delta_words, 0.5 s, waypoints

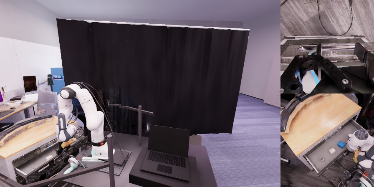R -756 907 1151, -5 100 3, -42 0 -91, 64. Camera 755, 0 24 97, 100 0 0

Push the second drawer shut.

R left 90 down 10 away 38 tipaway 5 tipleft 11 close 1
